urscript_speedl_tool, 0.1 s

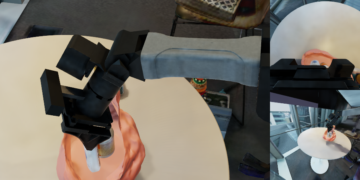R -96 682 476, -50 85 -15, -27 2 96, 40. Camera 818, 0 74 67, 100 0 0

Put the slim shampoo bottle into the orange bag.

speedl(in_tool([-0.032, 0.001, 0.046, 0.00, -0.04, 0.00]), a=5)
rq_move(255)
